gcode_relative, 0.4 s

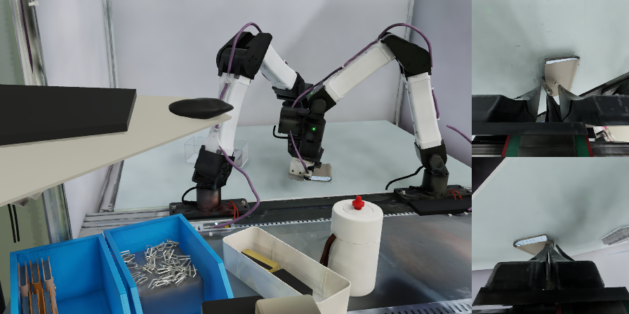R 175 -2 31, 27 2 -96, 44 88 15, 0. L 224 -19 37, 9 -33 -94, -30 -91 29, 36. Camera -1033 393 534, 93 -14 -35, -15 -99 0

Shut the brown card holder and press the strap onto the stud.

T1 G91 G1 X0.0 Y-0.6 Z0.1
T2 G91 G1 X-0.2 Y0.1 Z-0.3 A0.0 B0.0 C0.0 S36.2
